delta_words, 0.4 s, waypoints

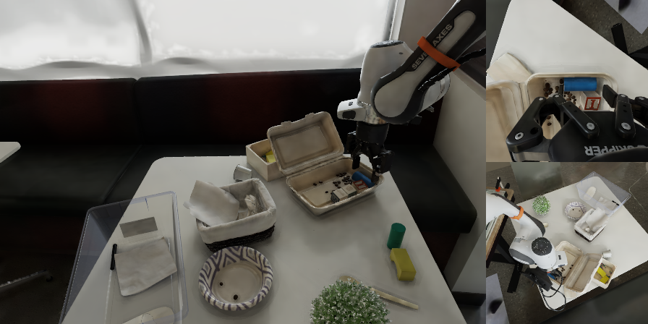R 298 534 705, 0 100 -2, 43 -2 -90, 70. Camera 581, -4 56 83, 100 8 0

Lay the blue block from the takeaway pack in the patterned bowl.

R left 6 down 20 away 10 tipaway 1 close 1
